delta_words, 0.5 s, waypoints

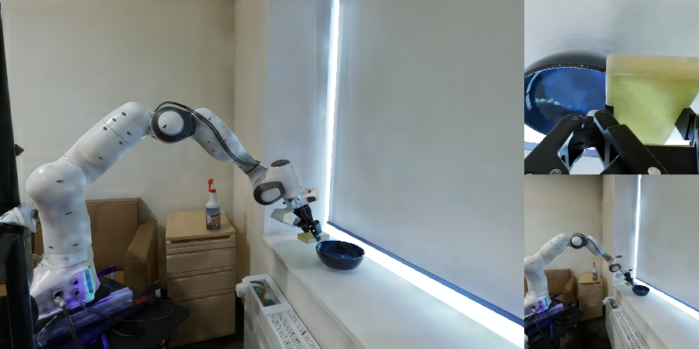R 209 372 1003, 42 87 24, -50 0 86, 59. Camera 528, 0 12 99, 100 -2 0

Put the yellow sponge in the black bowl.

R right 110 down 25 near 20 ccw 1 close 40
